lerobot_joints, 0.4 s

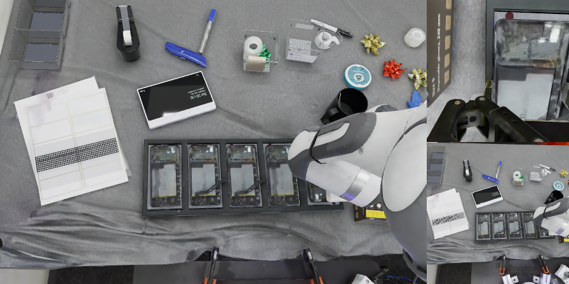R joints -19 23 -2 -148 7 172 -31, 397 -159 26, 0 0 -100, -3 100 0, 80. Camera 154 182 899, 35 -7 -93, -1 -100 7
{"j1.pos": -19.1, "j2.pos": 23.5, "j3.pos": -1.6, "j4.pos": -147.9, "j5.pos": 6.9, "j6.pos": 171.6, "j7.pos": -30.8, "grip.pos": 91}

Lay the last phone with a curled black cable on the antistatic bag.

{"j1.pos": -19.2, "j2.pos": 23.5, "j3.pos": -1.6, "j4.pos": -147.9, "j5.pos": 6.9, "j6.pos": 171.6, "j7.pos": -30.8, "grip.pos": 41}
